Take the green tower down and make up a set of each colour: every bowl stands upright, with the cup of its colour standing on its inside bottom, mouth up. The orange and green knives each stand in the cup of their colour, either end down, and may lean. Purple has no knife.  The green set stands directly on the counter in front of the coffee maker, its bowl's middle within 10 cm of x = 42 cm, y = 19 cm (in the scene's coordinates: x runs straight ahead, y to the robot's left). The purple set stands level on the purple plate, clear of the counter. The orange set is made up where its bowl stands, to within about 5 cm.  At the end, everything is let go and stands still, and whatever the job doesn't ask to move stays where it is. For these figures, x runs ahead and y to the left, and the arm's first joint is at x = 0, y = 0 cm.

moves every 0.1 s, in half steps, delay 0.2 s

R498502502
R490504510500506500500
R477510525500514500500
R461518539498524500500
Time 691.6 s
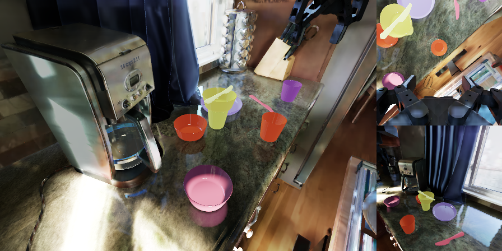C537 R573528360500600502599500511085

R446528554498534500500
R430538566498544500500
R414550577498552502500
R401560583498558502500
R389570585498562502500
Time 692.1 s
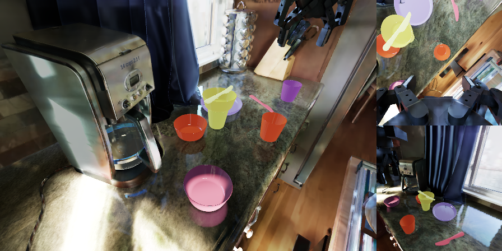C537 R567530367500600502600500498085

R381580584498566500500
R376588580498566500500
R374596574498566500500
R376600566498564500500
R382600556498562500500
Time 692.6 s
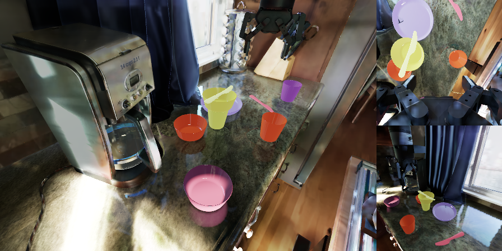C537 R551541379500600501594501466085

R391594545498556500500
R403586535498548500500
R421572526498540500500
R441556518498528500500
R462538511498518500500
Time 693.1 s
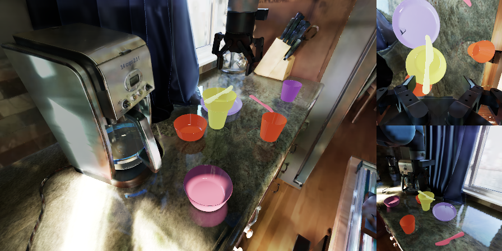C537 R535553387500600500581500441085

R478522505498510500500
R488512502
R494508500
R496504498
R498504498
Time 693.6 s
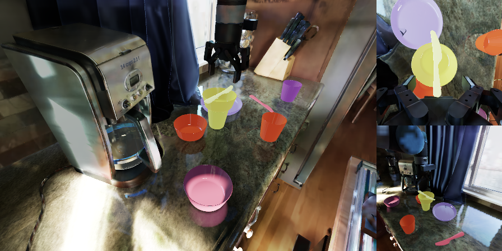C537 R529560390500600500573500432085

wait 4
R496492500
R486478500500496500500
R482470499500494500500
R484474498
R488482498
R494490500
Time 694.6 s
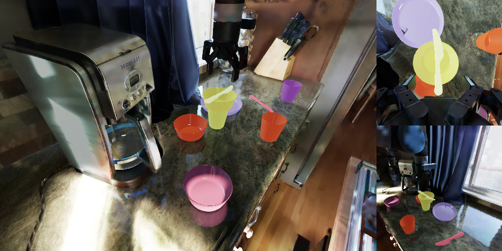C537 R527558390500600499574500432085

R498494500
hold
hold
hold
hold
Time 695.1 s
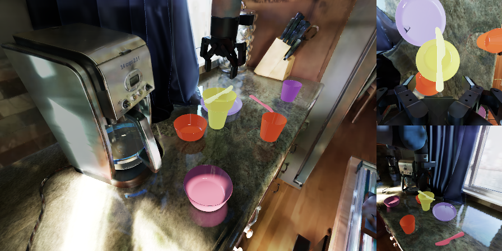C537 R526556390500600499575500433085

hold
R500512500502502500460
R500522500502502500460
R500534500500502500460
R500540500
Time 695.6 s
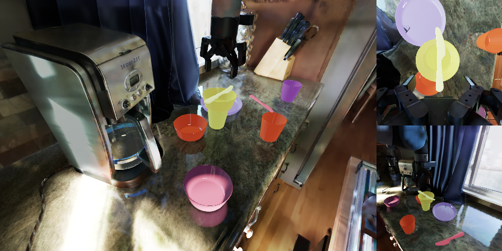C537 R526557390500600499575500434085

R500544500500500498460
R500546500500500498470
R500548500500500500485
R500548500500500500487
R500548500500500500492
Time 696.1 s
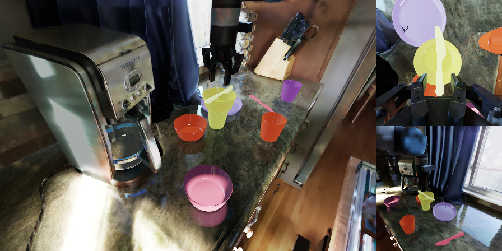C537 R526562390500600500574500433042

R500548500
R502548500
R502548500
R502540498
R502532500
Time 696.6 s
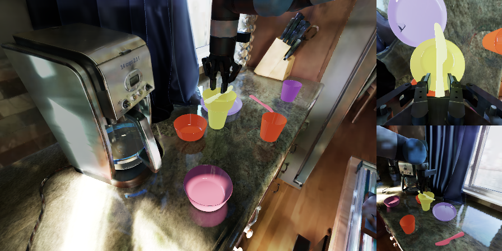C537 R525568390500600500574500433032

R500522500
R500516500
R500512500500500500468
R500508500500500500468
R502506500500500500468
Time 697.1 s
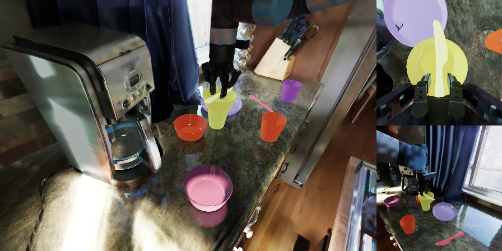C537 R526572390500600500574500433032

R502506500
R502504500500500500477
R500504500500500500485
R500498500500500500484
R502492498500500500484
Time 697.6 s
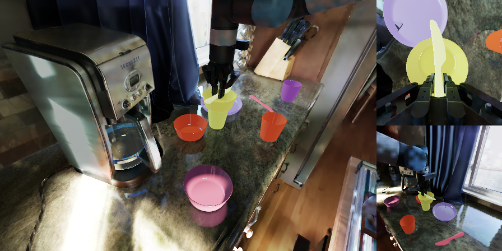C537 R525573390500600500575500433015

R502480498
R502470498
R502460500
R500452500
R500446502
R500444502
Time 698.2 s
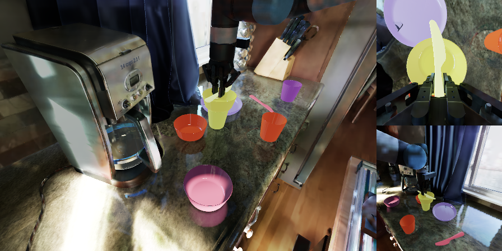C537 R526571389500600499575500433015

R500442502
R500442500
R500442500
R500442500
R500454500
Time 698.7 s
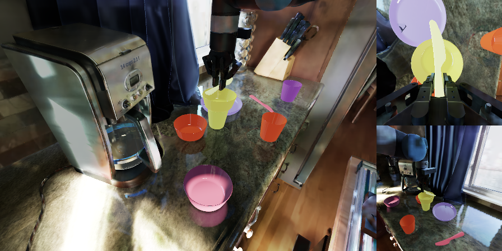C537 R526565390500600499575499433015

R500464500
R500474500
R500482502
R500486502
R500488502
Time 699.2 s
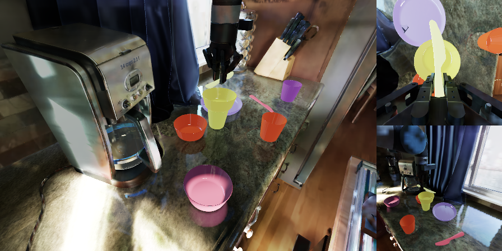C537 R526560390500600499575499433015

R500490500
R500492500
R500496500
hold
hold
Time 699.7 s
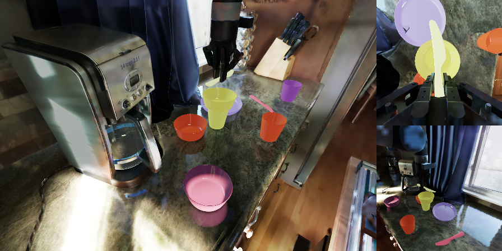C537 R526558390500600500575500433015

hold
R502506492
R507520466
R516538427500502498490
R526562381
R541586341502504496490
R558606306502504496490
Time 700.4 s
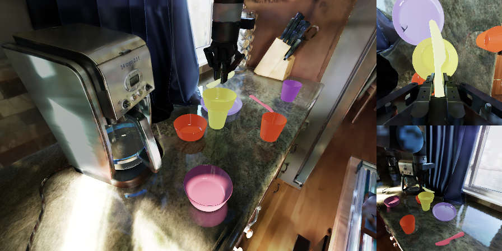C537 R526559386500600500574500433015

R575622286502506496490
R565600330
R575606328
R583608333502504498490
R589610335
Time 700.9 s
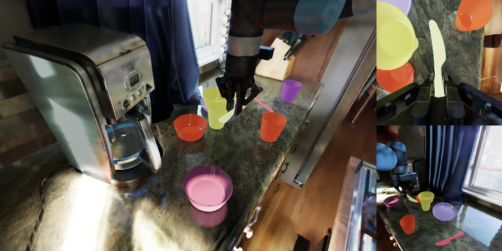C537 R533572362501600501573499431015

R587604349
R572584382
R550558420
R531536451
R517522473
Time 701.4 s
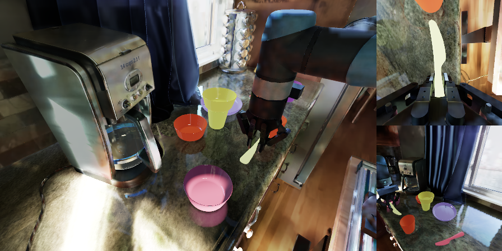C537 R546588338502600501572499430015

R510512486
R506508492
R504506496
R502504496
hold
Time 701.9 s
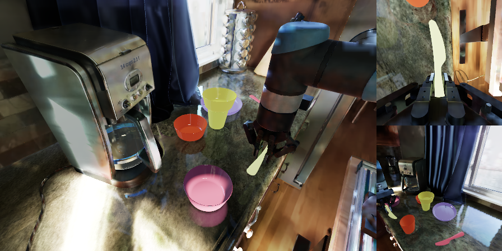C537 R549591333502600501572500430015

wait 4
R498510502
R500518502
R500526502
R500532502
R500536500
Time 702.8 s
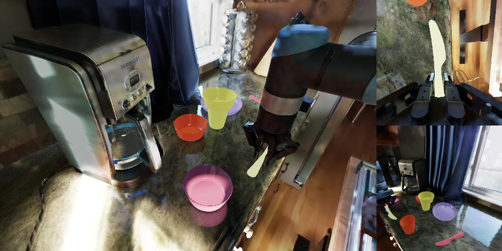C537 R549592333502600502572499430015

R500538500
R500538500
R500540500
R500540500
R502538500
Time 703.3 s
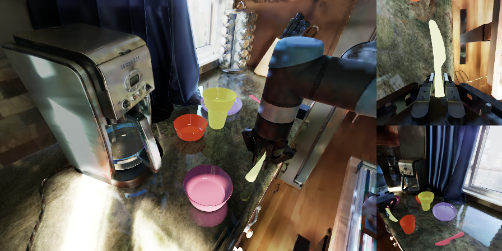C537 R549596333502600502572500430015

R502530500
R502526500
R500524500
R500520500
R500518500
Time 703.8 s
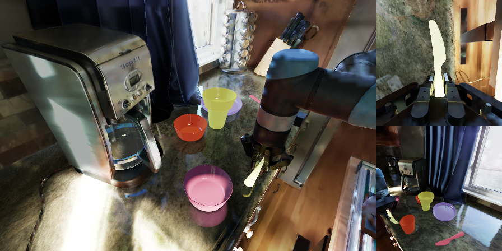C537 R549602333502600502572500430015

R500514500500502500516
R500510500500502500516
R502508500500502500516
R502506500500502500516
R502498500500500500515
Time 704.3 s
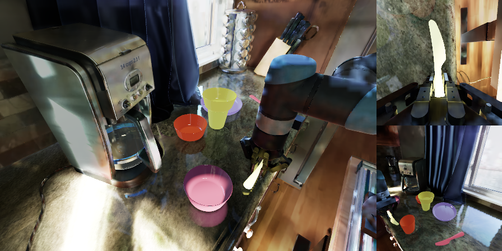C537 R549604333502600502571500430015

R500492500
R500480500
R500468502
R500458502500500500495
R498452502500500500495
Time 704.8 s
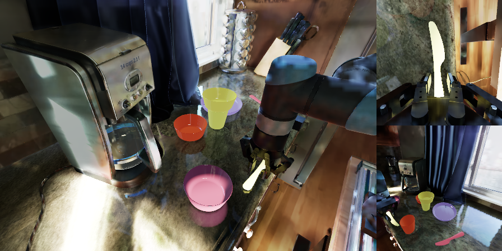C537 R549604333502600502571499430031

R498462502500500500495
R498472502
R498482502
R498488502
R498490502
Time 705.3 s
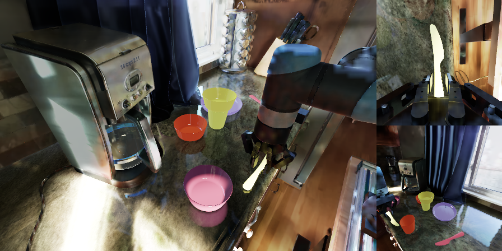C537 R549599333503600501571499430026

R498492502
R498496502
hold
hold
hold
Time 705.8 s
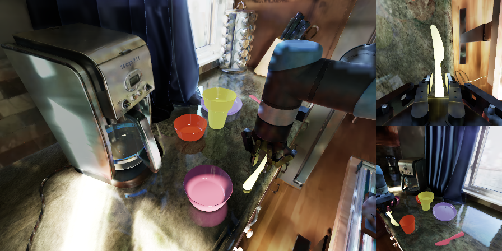C537 R549598333502600501571499430026

hold
R489484526502504504500
R459440593508512512500
R430382682519524521500
R435390670517522519500
R433350726523530525500
R453384676519522519500
R462364699521526519500
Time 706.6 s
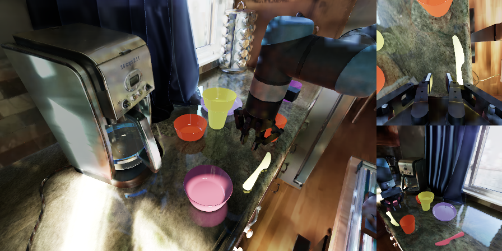C537 R542588348496600507566508425026

R475378677519522517500
R484406635514518512500
R493438588510512508500
R497466548506506504500
R501486524
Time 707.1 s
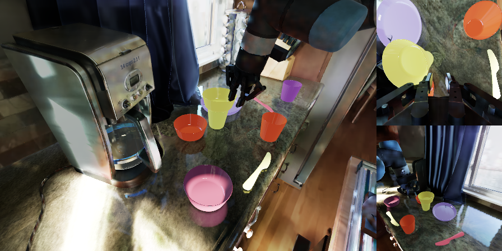C537 R537569375488598518555522419026

R500494512
R500500506
R500500504
hold
hold
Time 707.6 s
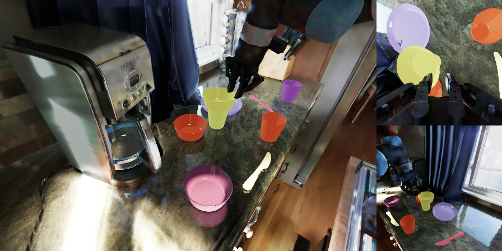C537 R536566379487597520553524419026

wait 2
R500512502
R498522504
R496532506
R496540506
R498534504
R498534502
R498534502
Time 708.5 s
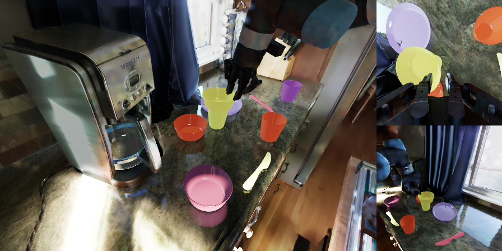C537 R536569381487597521553524419026

R498530502
R498532502
R498530502
R498530502
R500524500
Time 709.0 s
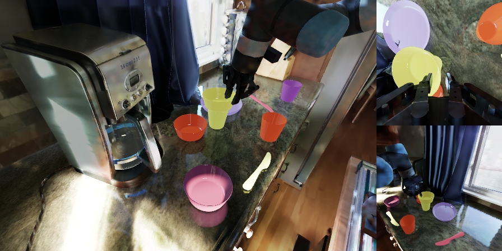C537 R535573382487597521553524419026

R500522500
R500518500
R500514500
R500512498
R502510498498500500473
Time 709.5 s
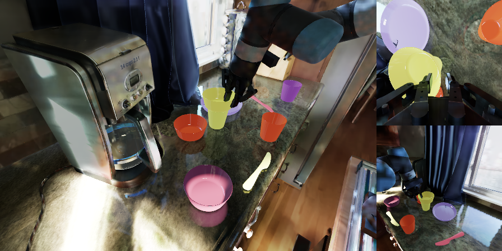C537 R535576382487597521553524419026

R502508496498500500473
R502508496498500500473
R502506496
R502500496498500500482
R500494498
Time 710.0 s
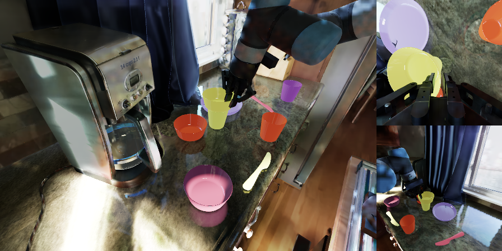C537 R535577382487597520553524419010

R500484498
R500476498
R500468500
R500462500
R500468502
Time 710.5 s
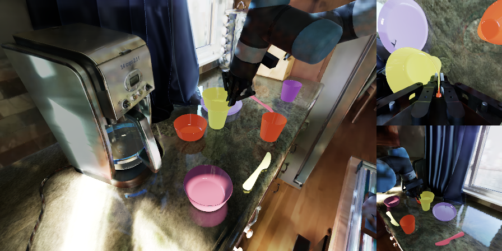C537 R535576382487597519553523419003

R500474502
R498482502
R498486502
R498488502
R498490500
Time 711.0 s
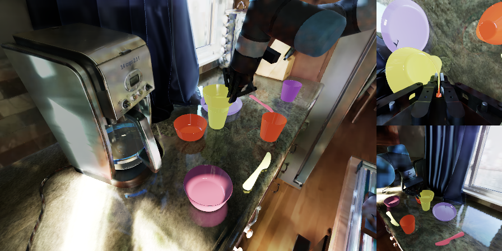C537 R535573382487597519553523419003

R500494500
hold
hold
hold
hold
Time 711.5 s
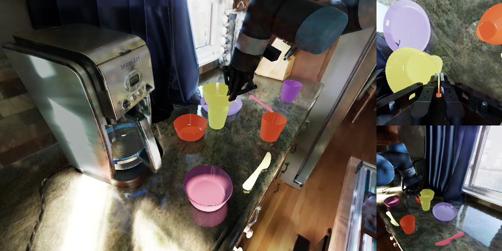C537 R535572382487597520553524419003

R500502446500492500497
R513508332502470500497
R534522225502450500497
R534522249502454500497
R545530259502454500497
R537526337500470500497
R527520395500480500497
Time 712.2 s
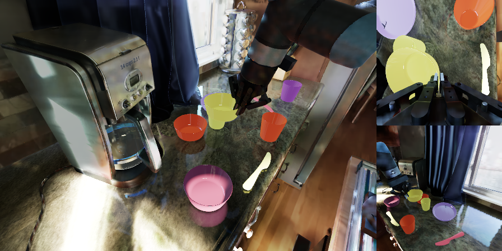C537 R536572362484597519563525426003

R516514441500488500497
R509510470500494500497
R506508484
R502506492
R502504496
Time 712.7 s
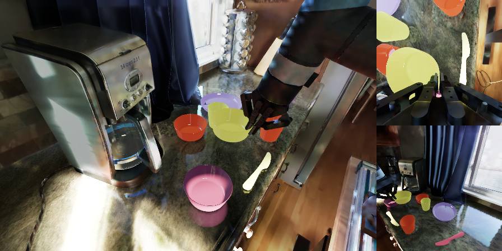C537 R541575343481597517571525435003

R500502498
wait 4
R500512502
R500524500
R500534500
R502542500
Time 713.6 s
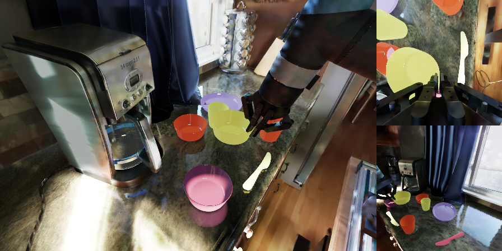C537 R541575341481597517572525435003

R502546500
R502550500
R502550500
R502552500
R502550500500500498497
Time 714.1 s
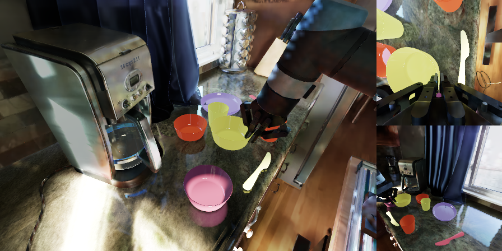C537 R541581341481597517572525435003

R502550500
R502550500
R502552500
R502548500
R502546500
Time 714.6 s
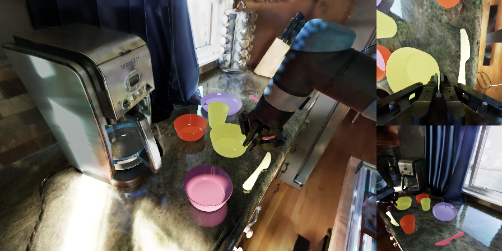C537 R541588341482597517572525436003

R502540498
R500534498
R500528500
R500522500
R502516500502502498523
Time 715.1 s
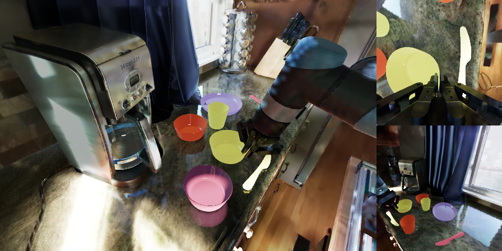C537 R541595341482597517572525436003

R502512500502502498523
R502508500500502500523
R502506500500500500523
R502500498500500500516
R504494498
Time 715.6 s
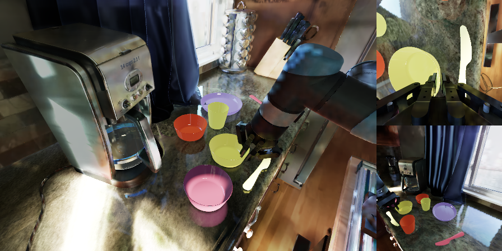C537 R541597341482597518572525435010

R506484496
R506476496
R508468496
R506464496
R506460494
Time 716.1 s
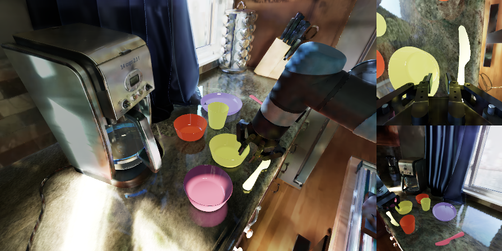C537 R542596341482597518572525436026

R506460494
R506458494
R506458494
R504468496
R504476498
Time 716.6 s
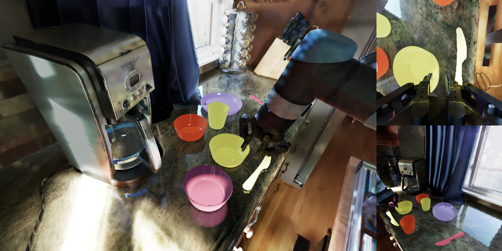C537 R543591340482597518572525435026

R502484500
R500490500
R500494502
R500494502
R500496502
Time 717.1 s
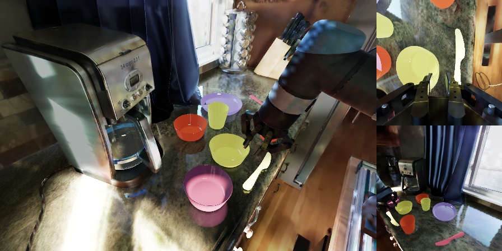C537 R543588339482597518572525435026

hold
hold
hold
hold
R477502473498482500500
